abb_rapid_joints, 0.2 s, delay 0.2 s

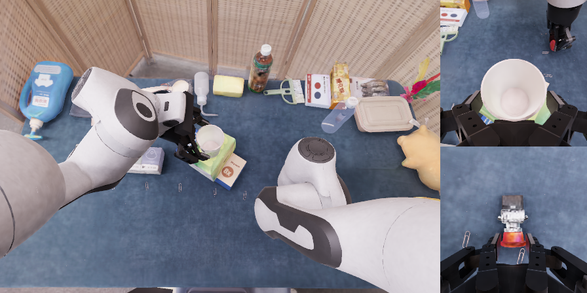R joints 9 15 3 -145 -4 150 130, 402 -170 35, -17 -5 -98, -34 94 1, 34. L joints 15 9 -23 -132 -55 135 75, 519 72 185, 6 -64 -77, -100 -9 0, 85. Camera 261 20 819, 36 2 -93, 11 -99 2
T_ROB_R: MoveAbsJ [8.5,14.9,2.7,-145.4,-3.6,150.1,129.6], vmax, fine, tool0;
T_ROB_R: g_MoveTo 34.1;
T_ROB_L: MoveAbsJ [14.6,8.9,-22.8,-132.3,-55.3,135.3,74.6], vmax, fine, tool0;
T_ROB_L: g_MoveTo 84.7;

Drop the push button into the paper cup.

T_ROB_R: MoveAbsJ [9.0,14.3,2.3,-145.0,-3.9,149.1,130.5], vmax, fine, tool0;
T_ROB_R: g_MoveTo 26.4;
T_ROB_L: MoveAbsJ [15.0,7.6,-22.3,-132.4,-54.6,133.8,74.1], vmax, fine, tool0;
T_ROB_L: g_MoveTo 84.5;
